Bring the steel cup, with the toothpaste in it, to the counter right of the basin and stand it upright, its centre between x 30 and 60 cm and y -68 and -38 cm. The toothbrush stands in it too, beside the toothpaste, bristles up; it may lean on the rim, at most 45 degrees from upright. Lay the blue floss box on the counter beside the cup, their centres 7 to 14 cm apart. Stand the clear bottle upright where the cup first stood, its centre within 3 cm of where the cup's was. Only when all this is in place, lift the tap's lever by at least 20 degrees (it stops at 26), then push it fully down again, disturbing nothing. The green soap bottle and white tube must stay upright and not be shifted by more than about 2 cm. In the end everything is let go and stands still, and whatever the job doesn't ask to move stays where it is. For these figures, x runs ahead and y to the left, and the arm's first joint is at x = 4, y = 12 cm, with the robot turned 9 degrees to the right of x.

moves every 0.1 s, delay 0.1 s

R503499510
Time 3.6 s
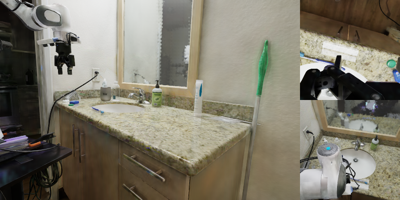C508 R384505469500600501415499552089e326406370

R506499520
R511498537501503499490
R513498546501505498490
R515497554502506497480
R516497557502508496488
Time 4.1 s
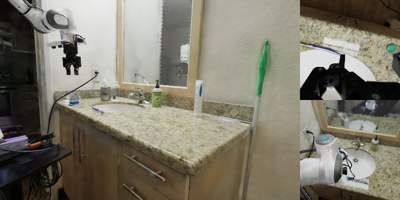C508 R389504488503600503418501558076e333403385

R517497558503509496479
R517497557502510495488
R519498556502510495477
R519498557502510495487
R519499557503510495476
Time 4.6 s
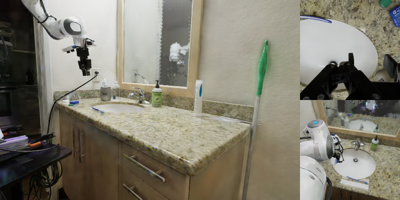C508 R398503518512599507430504572046e343403409

R519500557503510494485
R519502557503509495482
R519504557502509495489
R520507556502508496500
R520509555501507496500
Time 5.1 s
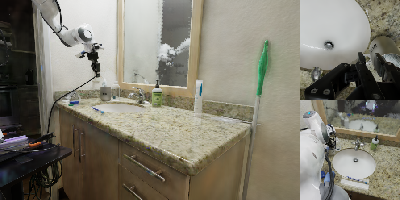C508 R407506548522597509444505583024e352412431

R518514544501504498500
R517517534
R511516518
R507513510
R502505503
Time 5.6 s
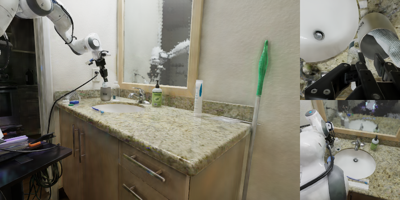C508 R414515563524597509447505585024e358423447

R501500502
R500498501
hold
hold
R501508495500496499500
R502516490500491499500
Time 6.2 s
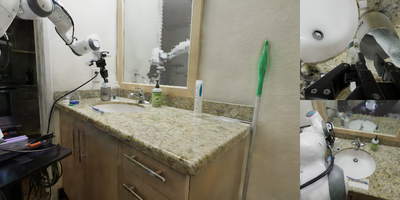C508 R414516563524597509445506583024e359424448

R506528492501493500500
R508534498501496500500
R506529504
R504522505
R504507502500501500476
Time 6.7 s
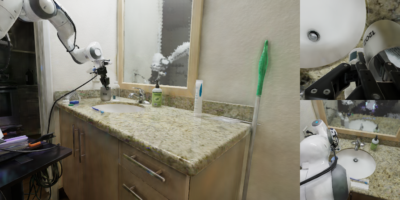C508 R417530561524596512439505579024e361426449

R502501501500500500476
R500499501500500500479
R499500500500500500489
R499500500500500500493
R499500500500500500493
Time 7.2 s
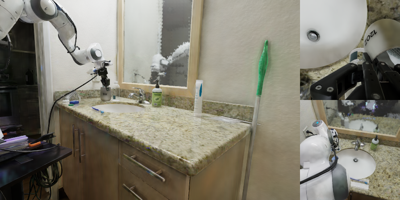C508 R418531561524596512439506579007e361426448

R498490497500500500493
R497479494
R497471477
R497471461
R502478445501507500493
R507481440501513500493
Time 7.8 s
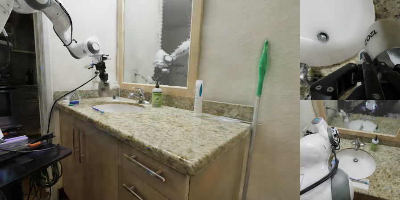C508 R417518547524597510443506582007e357417438

R512487439500518500493
R517489441500522500493
R523491445500524499493
R525492448500524499493
R527494452500524499493
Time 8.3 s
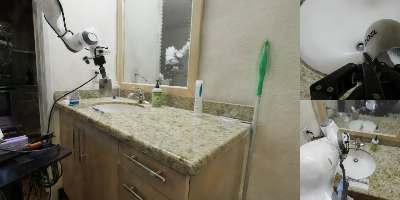C508 R428513516526597499481506598007e353408422

R529496455500524500493
R533497460500524499493
R536498462500524499493
R539498466500524499493
R542500468500524500493
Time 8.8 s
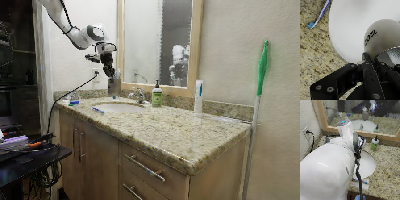C508 R446512493524596487528505596007e356407419

R547502472500524500493
R550503474500524500493
R555505477500523500493
R557506479500523501493
R560509484500519500493
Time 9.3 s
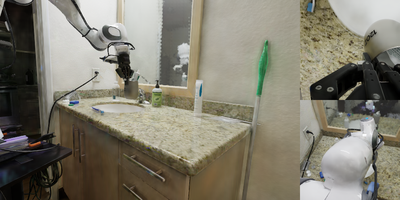C508 R473515478516596478568505573007e369416426

R561511489500514500493
R556517494500507500493
R552521497
R535522500
R520521502
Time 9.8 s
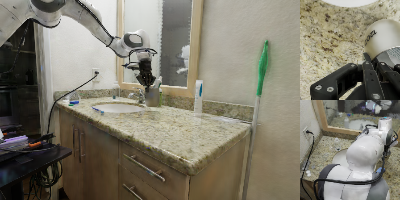C508 R500526474513596476577506564007e386432435

R506513503
R503508502
R501503500501500500517
R501501500501500500517
R501500500500500500516
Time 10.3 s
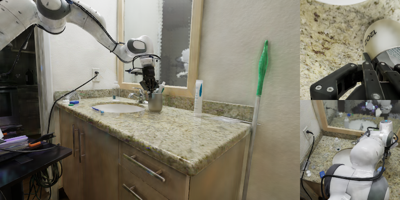C508 R502531475512596477577506564017e390437437

R500500500500500500507
hold
hold
R499489503
R498479505
R491471506
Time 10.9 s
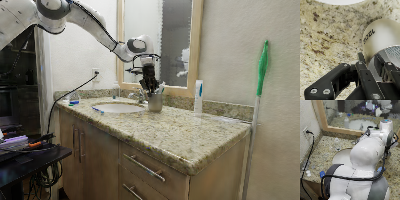C508 R501527476513596477577505564024e388435436

R487471504501500501500
R474481500504500504500
R463489495508499506500
R449500491513499509500
R442507489517499511500
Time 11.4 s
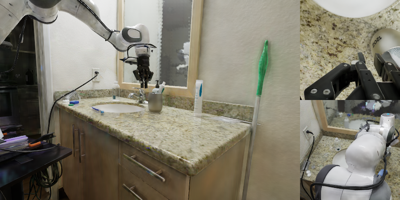C508 R486517476504599488576505565024e381424429

R440514486519499513500
R441516487519499514500
R442519489519499514506
R443520490519500513506
R445523491518500512508
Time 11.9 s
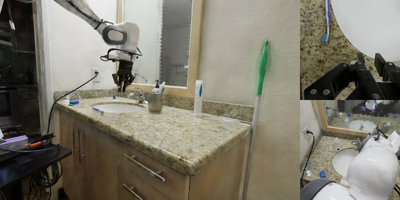C508 R454526469477595521574503567030e370411415

R445525492516500511500
R455525497511500507505
R464525499506500503500
R478519503
R487514504
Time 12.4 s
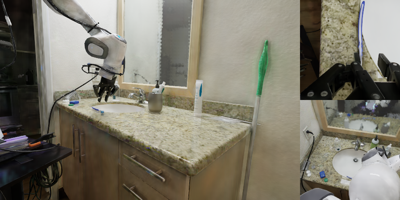C508 R432538467466587536574501567036e366408410

R496506503
R499503501
hold
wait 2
R497510504
R494519507500499500500
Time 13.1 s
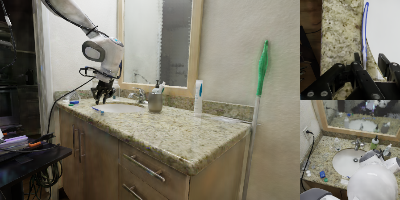C508 R431541468466587537574500567036e367409412

R492524509
R493520509
R495511507
R495508504
R498504502500500500464
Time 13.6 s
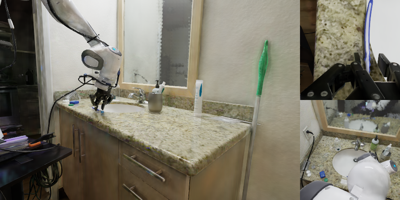C508 R428550472466587536573500568036e370411415

R499502501500500500464
R500500501500500500467
R500500501500500500477
R500500500500500500487
R500500500500500500489
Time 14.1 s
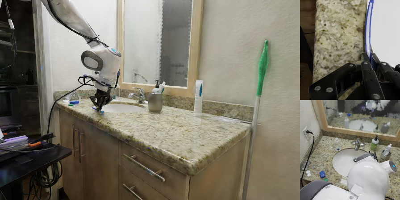C508 R428550472466587536573500568011e369411415

R500500500500500500489
R500488500500500500489
R501477501
R509459500498496495490
R516452499496492490490
R524451500494489485490
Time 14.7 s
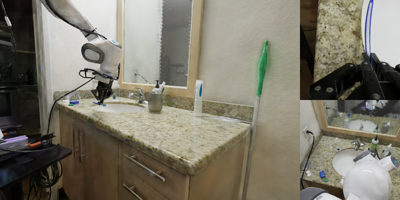C508 R432536473471590533569496572011e364408412

R529456499493487482490
R535464499492486481490
R535468500492486482490
R536473500493487482490
R536474499493487481490
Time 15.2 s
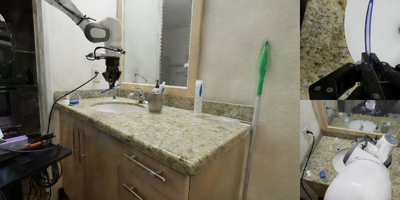C508 R450516474498598517544485589011e357404407

R536477499493486481490
R537477501493486481490
R539480501493486481490
R541482501493486481490
R542484501493487481490
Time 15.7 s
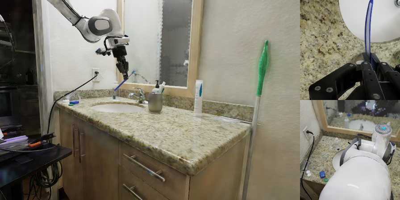C508 R471504475530595510512486598011e357405408

R544483501494487481490
R546484502494486481490
R549485502493486481490
R555488502493487481490
R558489504494487481490
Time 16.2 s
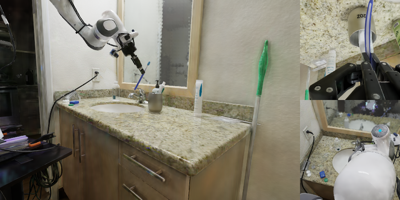C508 R496496477559580511482499598011e365408413

R555493503496491487490
R548496502497495492490
R533498503498498497490
R521502503
R508503501
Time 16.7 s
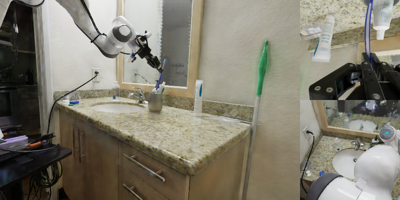C508 R517495478568572514473507596011e376415419

R503499500
R499498499
R499499499
hold
hold
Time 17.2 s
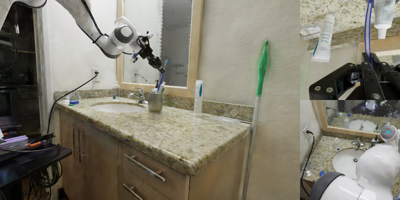C508 R518495478568572514474507596011e378416419

hold
hold
R498508500
R496517499501501500490
R496525499
R496527500501501500490
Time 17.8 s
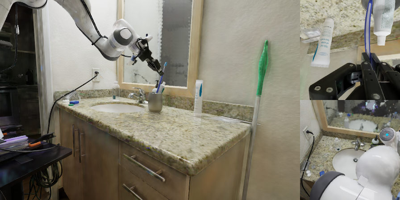C508 R516501478568572514474506596011e378417421

R496529500
R495530500
R496527499
R496522499
R498514499
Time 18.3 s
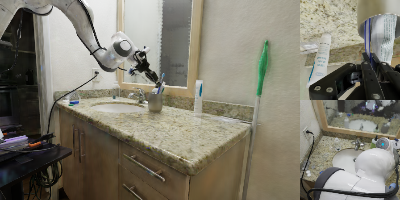C508 R514516478567573514475505597011e381421425

R498510500
R500505500500500499516
R500502500500500499516
R501500500500500499515
R501500500500500500507
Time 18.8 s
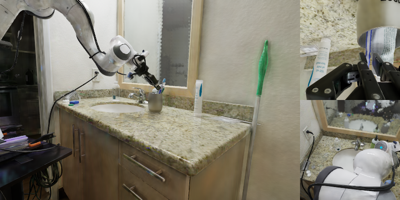C508 R513518477568572514475505597026e381422428

hold
hold
hold
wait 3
R492492499
R485484497
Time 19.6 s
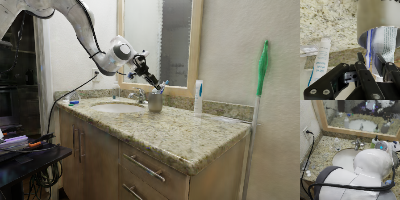C508 R513518478568572514474505596026e379421427

R477480501
R476482506
R473486525499497502500
R469486537498494504500
R464486545498491507500
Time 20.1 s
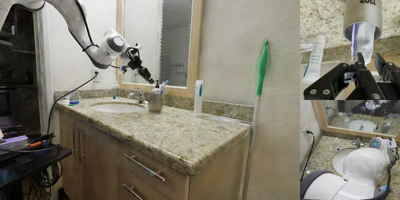C508 R500508487566574516470506595026e371415425

R463487547497489508500
R464490548497487508500
R464492549497487508500
R462493548496487509509
R462492547496487510509
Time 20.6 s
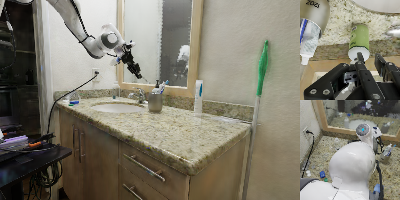C508 R479503513550583525447506585029e367413424

R461492547496487509513
R461494547497486509506
R460497547497488508511
R459497547497489508506
R458497545497491506513
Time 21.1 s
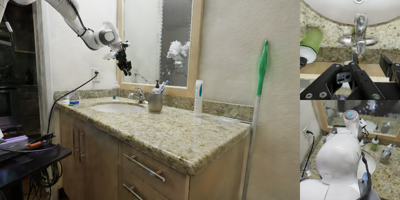C508 R457500539530591528428502570048e366415429

R458498545498493505507
R458501543499497502507
R457504543
R464509537
R472512531
